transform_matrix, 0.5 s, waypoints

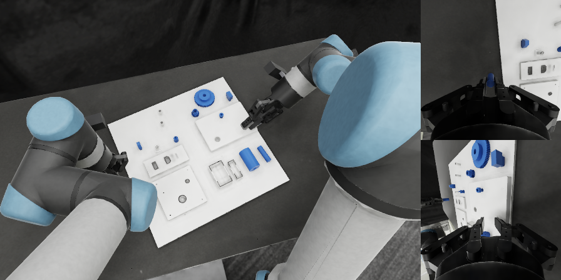R 509 -231 44, -14 73 -67, 13 -66 -74, 26. L 455 162 76, 0 0 -100, 5 -100 0, 15. Camera 161 -8 774, 41 -13 -90, -28 -96 0
right matrix: 0.982 0.128 -0.137 0.509 0.187 -0.656 0.731 -0.231 0.004 -0.744 -0.668 0.044; gripper: 0.026
left matrix: 0.999 0.052 0.003 0.455 0.052 -0.999 -0.003 0.162 0.002 0.004 -1.000 0.076; gripper: 0.015

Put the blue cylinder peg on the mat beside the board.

right matrix: 0.982 0.129 -0.136 0.509 0.188 -0.656 0.731 -0.231 0.005 -0.744 -0.669 0.044
left matrix: 0.982 0.187 0.009 0.424 0.187 -0.982 0.000 0.216 0.009 0.002 -1.000 0.067; gripper: 0.000
